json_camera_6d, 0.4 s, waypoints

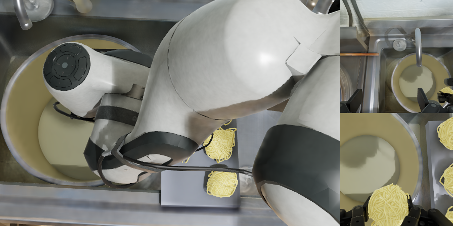R -107 11 978, 9 21 97, 99 3 -10, 58. L -359 -152 674, 1 -9 100, 100 6 -1, 89. Camera 950, 0 -38 -92
{"right": {"position": [-0.107, 0.011, 0.978], "rotation": [0.048, -0.978, 0.202, 0.995, 0.028, -0.100], "gripper": 0.058}, "left": {"position": [-0.359, -0.152, 0.674], "rotation": [0.060, -0.994, -0.089, 0.998, 0.061, -0.007], "gripper": 0.089}}

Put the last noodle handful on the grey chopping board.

{"right": {"position": [0.002, 0.093, 0.888], "rotation": [0.426, -0.893, 0.144, 0.889, 0.385, -0.248], "gripper": 0.018}, "left": {"position": [-0.359, -0.152, 0.674], "rotation": [0.060, -0.994, -0.090, 0.998, 0.061, -0.007], "gripper": 0.090}}
